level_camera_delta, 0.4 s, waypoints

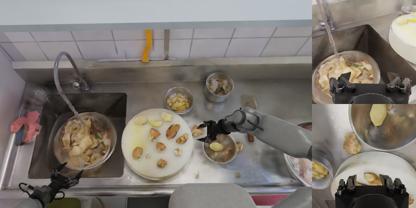R 196 1110 394, -50 86 13, -7 11 -99, 59. L -403 1120 235, 30 60 74, 92 2 -39, 89. Camera 1255, -1 89 45, 100 1 0

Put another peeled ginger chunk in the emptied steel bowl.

R361488552493494498501
